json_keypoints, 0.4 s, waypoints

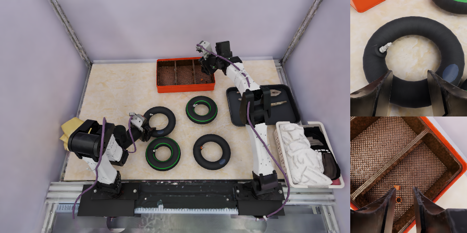R 616 -104 104, 57 55 -61, 75 -65 13, 25. L 303 173 53, 76 -62 -21, -63 -77 -2, 50. Camera -160 10 979, 48 4 -88, 1 -100 -4
{"right": {"points": [546.8, -170.3, 177.0, 598.7, -89.8, 101.3, 632.5, -118.8, 106.9]}, "left": {"points": [212.0, 247.0, 78.2, 280.6, 145.8, 52.1, 325.1, 200.0, 53.2]}}

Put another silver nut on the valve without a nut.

{"right": {"points": [531.2, -184.5, 194.8, 580.5, -109.1, 112.4, 613.4, -138.8, 117.0]}, "left": {"points": [199.3, 248.6, 63.4, 264.9, 148.0, 28.8, 309.1, 201.9, 26.1]}}
